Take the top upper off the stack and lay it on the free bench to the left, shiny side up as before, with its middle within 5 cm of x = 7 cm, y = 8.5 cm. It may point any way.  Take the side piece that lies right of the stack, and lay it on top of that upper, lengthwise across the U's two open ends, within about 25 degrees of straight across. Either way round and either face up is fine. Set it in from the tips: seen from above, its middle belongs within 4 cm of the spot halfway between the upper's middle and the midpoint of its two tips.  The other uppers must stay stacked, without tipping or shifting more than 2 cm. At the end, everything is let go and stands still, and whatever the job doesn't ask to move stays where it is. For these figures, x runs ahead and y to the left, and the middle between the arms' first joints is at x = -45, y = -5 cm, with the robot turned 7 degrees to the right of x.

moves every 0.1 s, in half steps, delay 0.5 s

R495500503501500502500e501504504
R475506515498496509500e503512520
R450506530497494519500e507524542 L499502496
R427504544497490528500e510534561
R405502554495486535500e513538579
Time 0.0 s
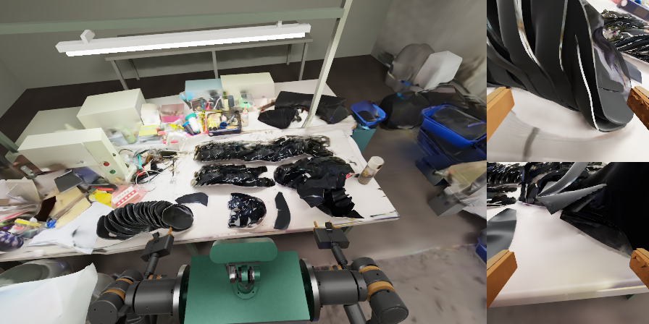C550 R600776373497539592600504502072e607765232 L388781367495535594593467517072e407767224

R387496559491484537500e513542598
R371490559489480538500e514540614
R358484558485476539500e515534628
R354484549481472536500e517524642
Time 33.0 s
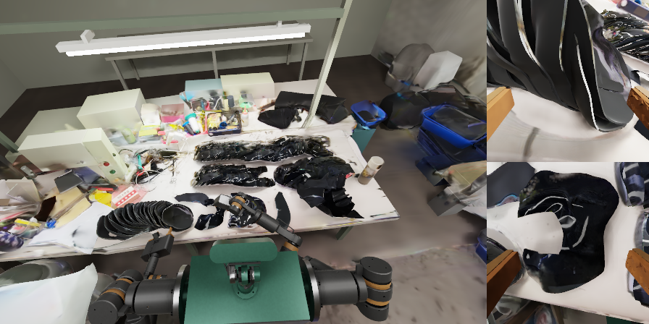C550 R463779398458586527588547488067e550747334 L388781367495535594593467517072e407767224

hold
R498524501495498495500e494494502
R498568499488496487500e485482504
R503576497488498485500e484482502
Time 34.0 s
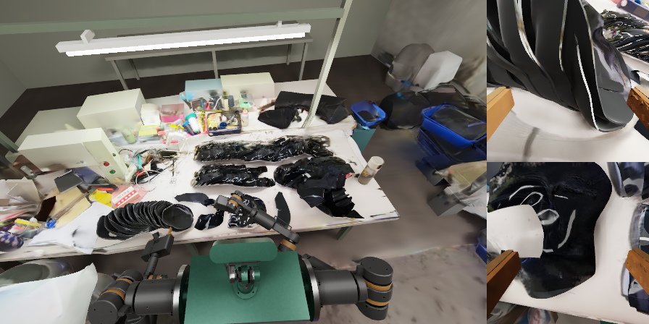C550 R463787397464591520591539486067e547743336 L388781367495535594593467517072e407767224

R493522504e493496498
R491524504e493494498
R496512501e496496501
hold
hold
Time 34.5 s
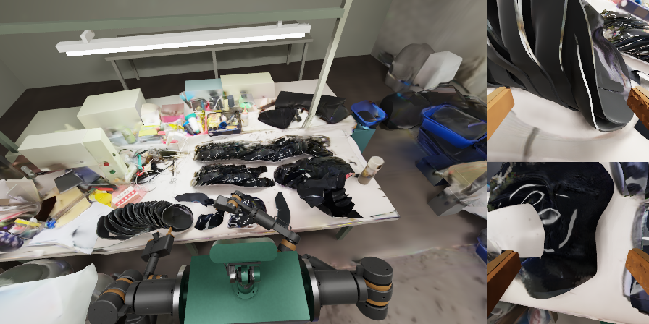C550 R463787397463591520591540487067e547743336 L388781367495535594593467517072e407767224

hold
hold
R496504501
R495508503
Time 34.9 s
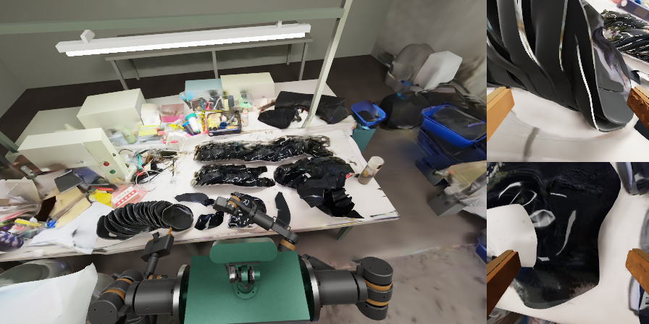C550 R462791398464591520591539486067e546743335 L388781367495535594593467517072e407767224

R497510503
R497510503
R497508503499498498500
R499504502
R499504502
R498506501
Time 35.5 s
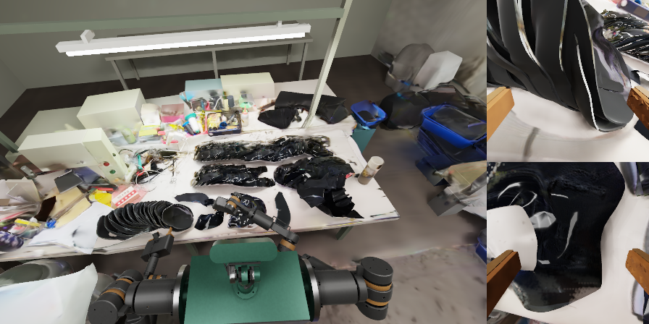C550 R461791398463591520591540486067e546743335 L388781367495535594593467517072e407767224

R498506501
R497506503
R497506503
R498506501
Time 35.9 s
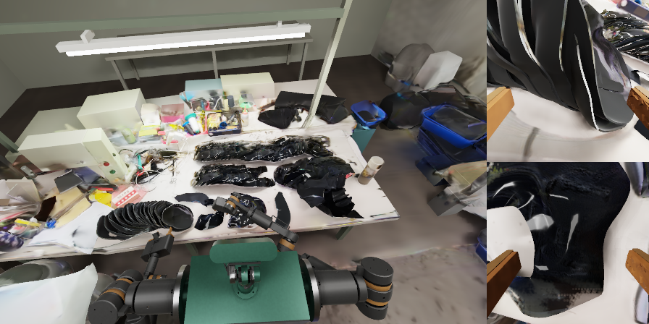C550 R460793399464591520591539487067e545741336 L388781367495535594593467517072e407767224

hold
R498502501
R498504501
R498506501
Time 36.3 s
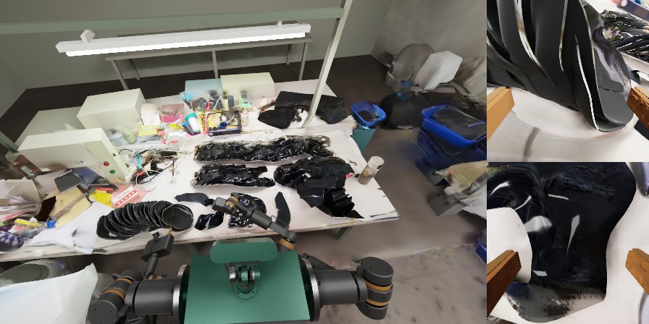C550 R460794399464591520591539487067e545741336 L388781367495535594593467517072e407767224

R498506501
R498506501
R499502502500500500495
R500500500500500500495
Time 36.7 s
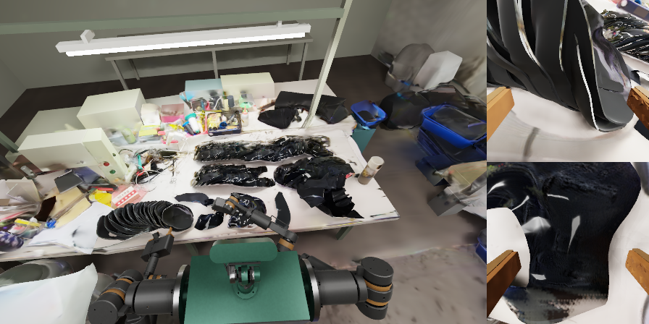C550 R459795399464591520591539487067e544740336 L388781367495535594593467517072e407767224

R500500500500500500491
R500502500500500500491
R500500500500500500491
R500500500500500500491
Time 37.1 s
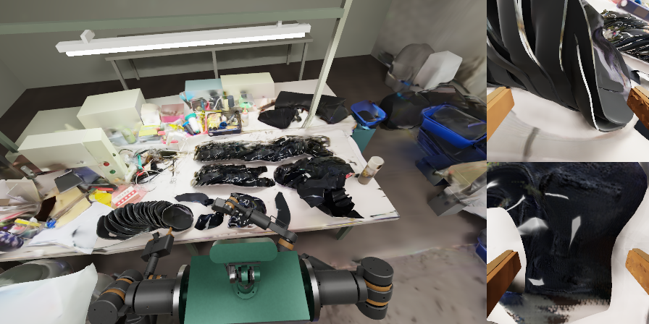C550 R459797399464591520591539487066e544740335 L388781367495535594593467517072e407767224

R500500500500500500491
R500500500500500500495
R500500500500500500495
R500500500500500500495
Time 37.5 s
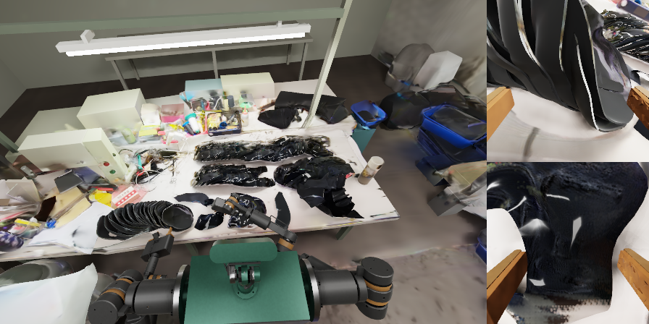C550 R459796400464591520591539487055e544740335 L388781367495535594593467517072e407767224

R500500500500500500505
hold
hold
R500494500
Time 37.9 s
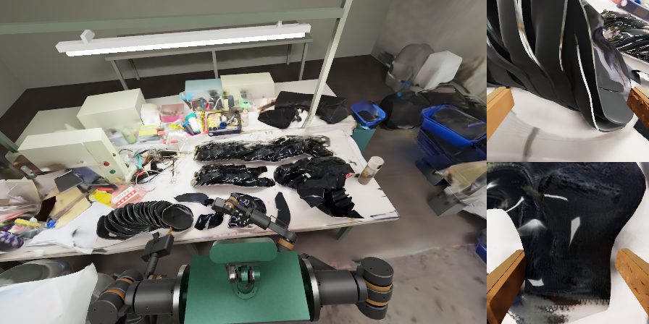C550 R459796400464591520591539487054e544740335 L388781367495535594593467517072e407767224

R500486500
R501488496500504500500
R502492493499508502500
R502498491499510502500
R504502491500510500500
R504502491498508501500
R502502493
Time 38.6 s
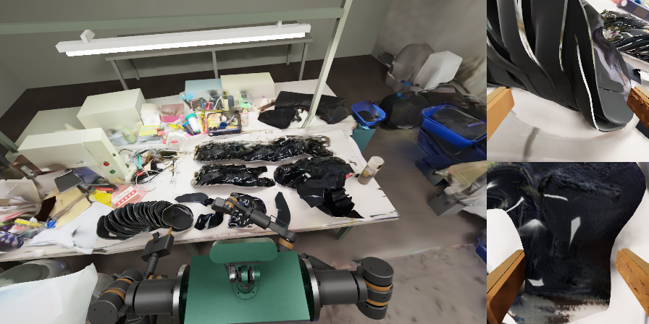C550 R459795399464591520591539487054e544740335 L388781367495535594593467517072e407767224

R503500495500506500500
R503502495500508500500
R500502494499506502500
R502502493499508502500
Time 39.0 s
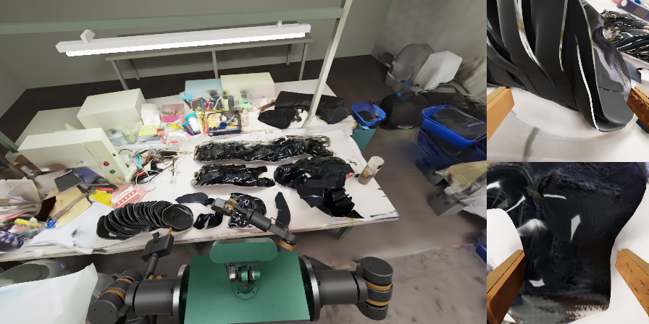C550 R459794397465591522590540480054e544742334 L388781367495535594593467517072e407767224

R501502496
R499504498
R502504499
R501506498
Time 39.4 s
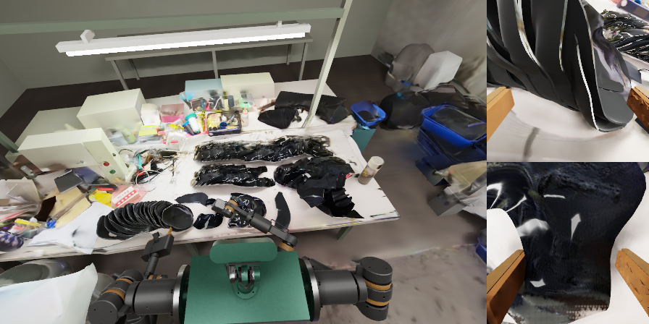C550 R460794396465591523588540476054e545744333 L388781367495535594593467517072e407767224

R501506498
R500504500
R500506500
R500506500
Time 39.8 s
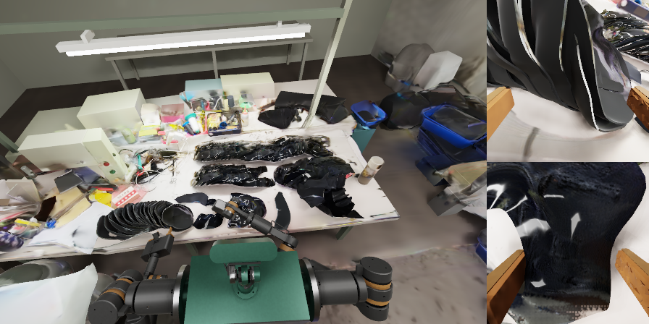C550 R460794396465591524587540473054e545745332 L388781367495535594593467517072e407767224

R500506500
hold
hold
hold
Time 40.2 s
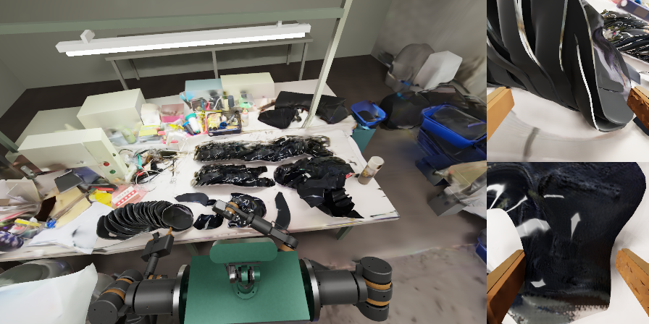C550 R460796395465591524587541473054e545746331 L388781367495535594593467517072e407767224

hold
R501500498500502500500
R503498495500506500500
R501498496
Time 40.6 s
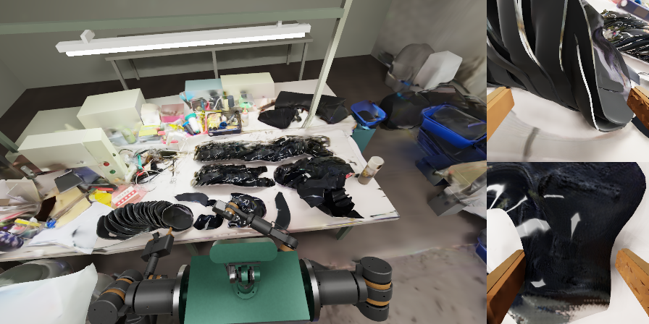C550 R460796395465591524587541473054e545746331 L388781367495535594593467517072e407767224

R501498496500504500500
R501496496500506500500
R501498496500506500500
R501502496
R499506498
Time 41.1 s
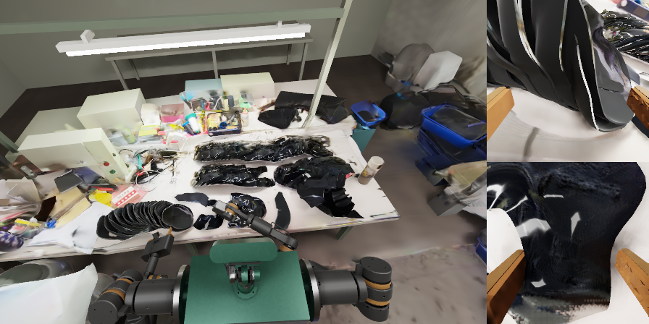C550 R460796395466591524587541471054e545746330 L388781367495535594593467517072e407767224

R500504500
hold
hold
hold
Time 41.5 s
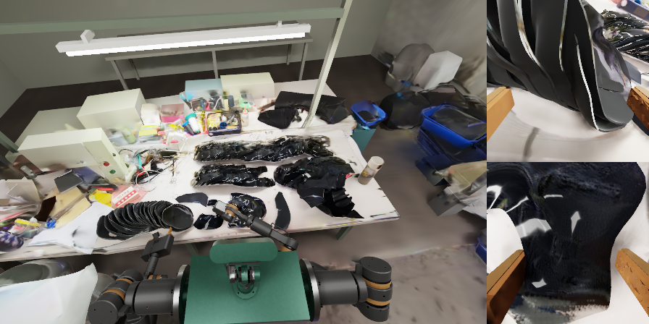C550 R461796394467591526586540468054e545747330 L388781367495535594593467517072e407767224

hold
R500500500500500500514
R500500500500500500513
R502500499500500500507
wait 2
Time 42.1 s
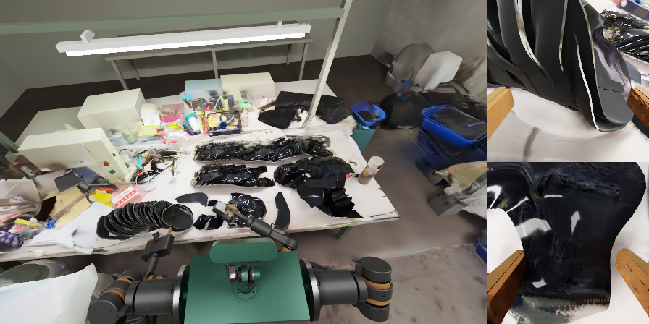C550 R461797394467591526586540468054e545747329 L388781367495535594593467517072e407767224

hold
R503490497
R507478494
R505484497
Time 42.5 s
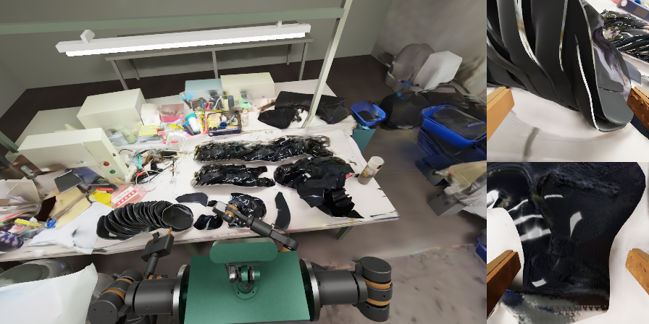C550 R461797394467591526586540468067e545747329 L388781367495535594593467517072e407767224

R505486497
R507478494
R505482497
R502482499
R502476499
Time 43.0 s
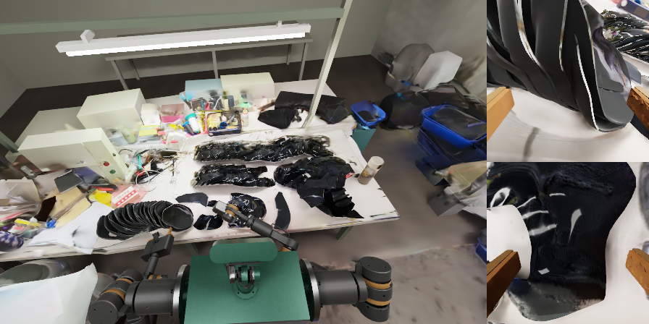C550 R461794393467591526586540468067e546748329 L388781367495535594593467517072e407767224

R500472500
R500472500
R500474500
R500474500
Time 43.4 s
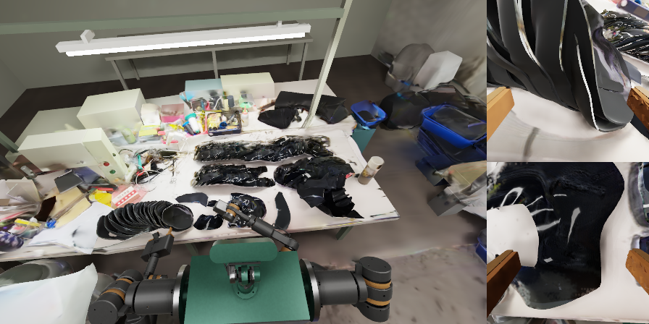C550 R463790392467591526586540468067e546748329 L388781367495535594593467517072e407767224

R500472500
R500472500
R500472500
R500472500
